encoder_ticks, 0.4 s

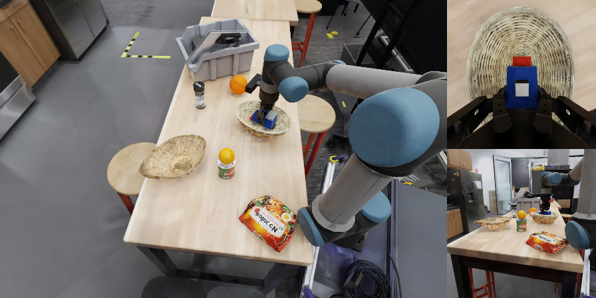R joints -231 -89 116 -117 -90 -40, 393 -268 71, 0 0 -100, -19 -98 0, 45. Camera 291 444 788, 22 -56 -80, -93 -37 0
-576,1037,3369,713,1023,1598,45

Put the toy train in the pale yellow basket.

-575,1039,3372,711,1023,1597,5
